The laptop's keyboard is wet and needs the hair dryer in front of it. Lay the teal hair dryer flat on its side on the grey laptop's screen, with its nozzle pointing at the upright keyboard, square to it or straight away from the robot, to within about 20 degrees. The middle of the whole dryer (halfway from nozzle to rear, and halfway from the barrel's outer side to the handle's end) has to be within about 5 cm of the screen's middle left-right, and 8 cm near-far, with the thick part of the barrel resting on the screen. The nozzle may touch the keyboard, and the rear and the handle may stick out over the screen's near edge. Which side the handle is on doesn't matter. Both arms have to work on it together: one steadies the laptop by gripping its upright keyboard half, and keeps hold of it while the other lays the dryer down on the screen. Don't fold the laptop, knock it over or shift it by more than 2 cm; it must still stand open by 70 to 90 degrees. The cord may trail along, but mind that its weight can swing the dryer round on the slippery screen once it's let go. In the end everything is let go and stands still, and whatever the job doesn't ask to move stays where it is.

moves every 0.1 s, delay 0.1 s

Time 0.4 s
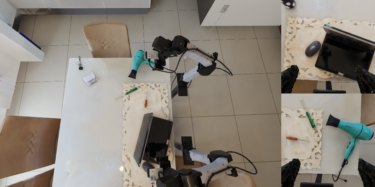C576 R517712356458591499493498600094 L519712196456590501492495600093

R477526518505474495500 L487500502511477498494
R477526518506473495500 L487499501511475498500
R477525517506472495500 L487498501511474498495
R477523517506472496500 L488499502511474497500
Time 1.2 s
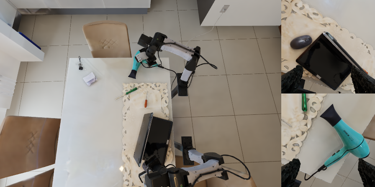C576 R504733369478597494446493584094 L509716199462592503448476582078

R478521523507473496500 L493503503512474495495
R480522524508474495500 L492502503512475495500
R482523525508474494500 L493503505512475494495
R482523525508474494500 L493503506513475494500
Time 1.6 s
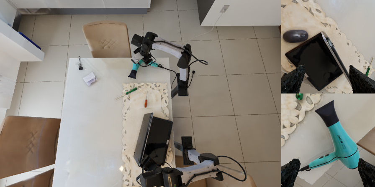C576 R497741376485599495427492567094 L505717199464593504430470565072

R484522524508475493500 L494503506513476494495
R487520522507478494500 L496503506512479494500
R491516519506481494500 L498502506511482495500
R497510512503487495500 L501500506508488496500
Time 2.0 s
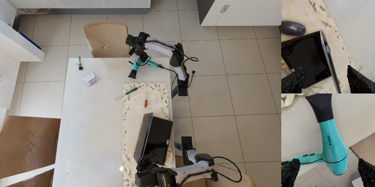C576 R491748381490599499415492551094 L501719199466594505418468548067

R498508511503489495500 L502500506507490496500
R500508509502491495500 L501499506506491497500
R500509509501491495500 L501500506506492496500
R502510507501492494500 L502501506506493496500
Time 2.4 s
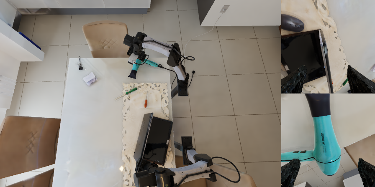C576 R488750385491600503409491541094 L500719200467594506413467536067

R503509506500493494500 L502500505505494496500
R503508505500494494500 L503500505505494496500
R503508505500494494500 L502500505505494497500
R505508505500494493500 L503501506505494497500
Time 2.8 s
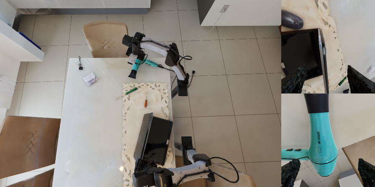C576 R486752387492600504407491535094 L499720200467594507411466530067

R507507503500496493500 L503500505504496497500
R509505501499497494500 L504501505504498496500
R511504499498498494500 L505501505503499496500
R511503498498499494500 L505500504503499497500
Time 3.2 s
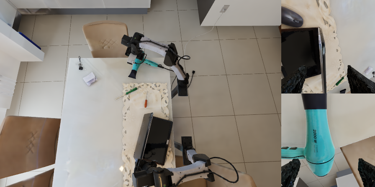C576 R485753388492600506406491532094 L498720200467594508410466527067

R511503498498499494500 L505499504502499497500
R511503498498499494500 L504499504
R510503498498499495500 L503500503
R508503499498500496500 L503501502
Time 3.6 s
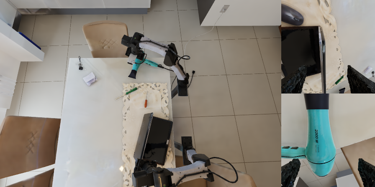C576 R486753388494600505405493531094 L499719201469595509409467526067

R506502499498500497500 L502501500
R503501499
hold
hold
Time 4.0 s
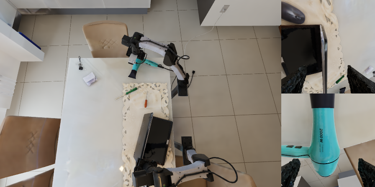C576 R488754388497600503405497531094 L500720202470595510409469526067

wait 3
R500505500500499499500 L499503500
R501511500499498498500 L498506500499500499500
R502524499499498496500 L498514500499500496494
R503536499498498495500 L498523500498500494494
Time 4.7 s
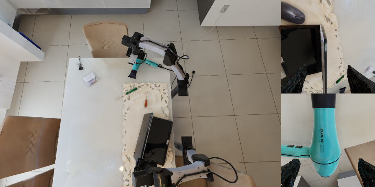C576 R488755387499600503405498530094 L500720202470595510409469526065

R502545499499498496500 L497530500498500492495
R497546501 L496533500497499491500
R492543503501499503500 L493531498496499493500
R489541504502499505500 L492530497495498494500
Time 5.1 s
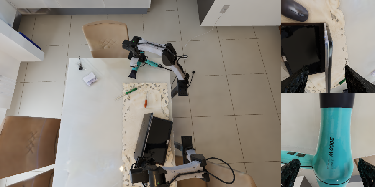C576 R492766386506600499405506529094 L500727203479597511406477526060

R488535505502499505500 L493524496495498495500
R489530504502500505500 L494519495495498497500
R490520504502500505500 L495513495496499499481
R492513503502500504500 L497509495496499500481
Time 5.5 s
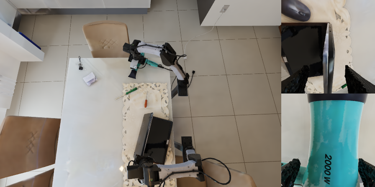C576 R491776387505600500404505529094 L499733204485598509405483526051

R493508502501500503500 L497507495497499500490
R495507501 L497507495497499500500
R496507501 L498507495497499500500
R496506501 L498507495497499500500
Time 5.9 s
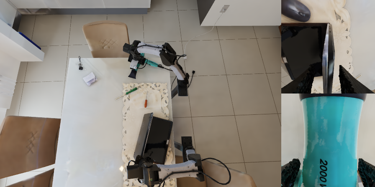C576 R490776387503600501404503529094 L499733203485598509405483526042

R497506500 L498506496497499500486
R499505499 L498503497498499500486
R500504499 L498501498499500500493
hold
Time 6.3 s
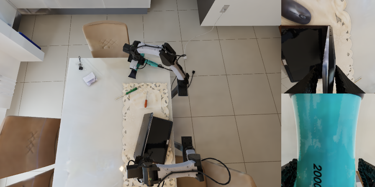C576 R489778387502600501404502529094 L498735202485599506405483526028

hold
hold
R500499499500500500460 L500499500500500500471
R500499499500500500460 L500499501500500500471
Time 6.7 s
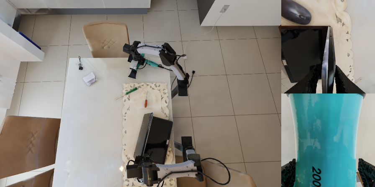C576 R489778387503600501404502529081 L497735202484598506405483526013

R499499500500500501460 L502499500500500500487
R499499500500500501460 L502500500500500500487
R499499500500500501460 L502499500500500499487
R498495500 L502500500
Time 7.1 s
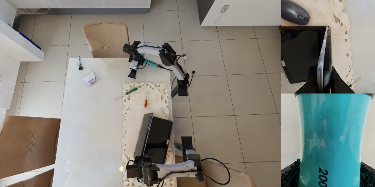C576 R489778387503600501404502529081 L497735202484598506405483526013

R499490500 L502499500
R499478500 L502500500
R499469500 L502499500
R499465500 L502499500
R499459500 L502499500
R501459500 L502499500
R504461499 L502500500
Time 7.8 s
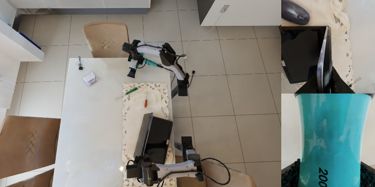C576 R487773388501600501404501529081 L497735202484598506405483526013

R506464499 L502500500
R508467498 L502500500
R509468498 L502499500
R509470498 L502499500
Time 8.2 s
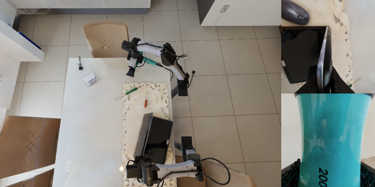C576 R486769388500600501404499529081 L497735202484598506405483526013

R509470498 L502500500
R509470498 L502500500
R509472498 L502500500
R510475498 L502500500
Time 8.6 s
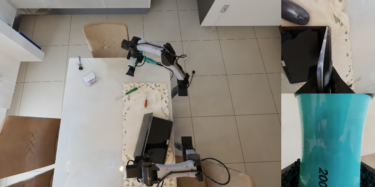C576 R486766388500600501404500529081 L497735202484599506405483526013

R510478498 L502500500
R510479498 L502500500
R509479499 L502500500
R509479499 L502500500
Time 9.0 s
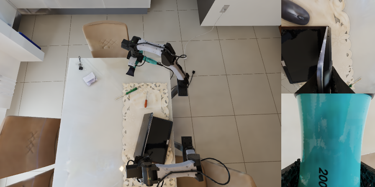C576 R487766388500600501404500529081 L497735202484599506405483526013

R509481499 L502500500
R509486498 L502500500
R509490498 L502500500
R506491499 L502500500
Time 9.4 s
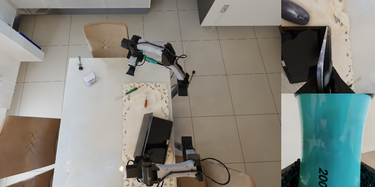C576 R487763387501600500404501529081 L497735202484599506405483526013

R503491500 L502500501
R500492502
R500493502
R499493502
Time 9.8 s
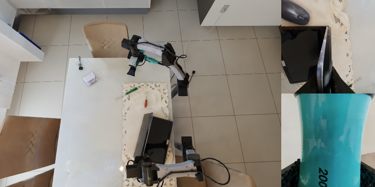C576 R489763387503600499404503529081 L497735202484599506405483526013

R500493502
R500494502
R499494502
R500496501
R499499501
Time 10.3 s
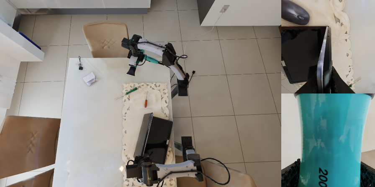C576 R489761387502600500404502529081 L497735202484599506405483526013

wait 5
R500502500
R500502500
R500502500
R500502500
R503502494500501499490
R505502488500503499490
R511502475500506499490
R516502464500509500490
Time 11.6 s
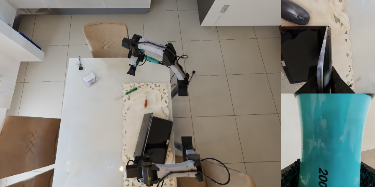C576 R490761386503600500405503530081 L497735202484599506405483526013

R511500463500508502490
R508500462501510503490
R509503463501513504490
R515507460500516502490
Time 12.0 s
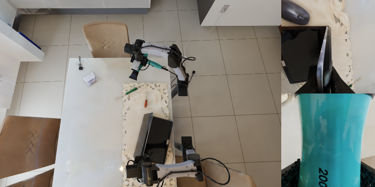C576 R496759374503600501407503537081 L497735202484599506405483526013

R511508470499513501490
R511507470499514501490
R513508469499515502490
R522510462499517500490
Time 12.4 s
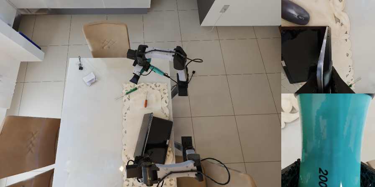C576 R501759365503600502412501548081 L497735202484599506405483526013

R516508468498513500490
R517508469498515500490
R520510469498517500490
R528512463497520499490
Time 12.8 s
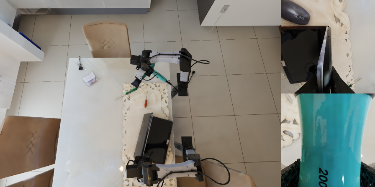C576 R507758356502600503419500558081 L497735202484599506405483526013

R531511458497520499490
R530510458496522500490
R529512462496522499490
R528513463496523499490
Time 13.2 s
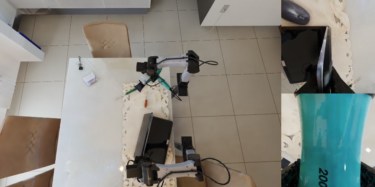C576 R516758346502600504427499569081 L497735202484599506405483526013

R528513462496523499490
R526513464496522499490
R527513463496523499490
R528514463495524499490
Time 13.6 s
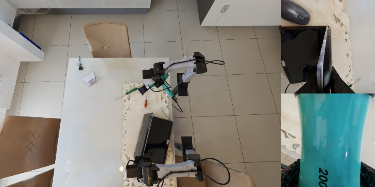C576 R526758337502600504441498580081 L497735202484599506405483526013

R528515464495523499490
R528515463495523499490
R527514461495523499490
R527514459495523498490
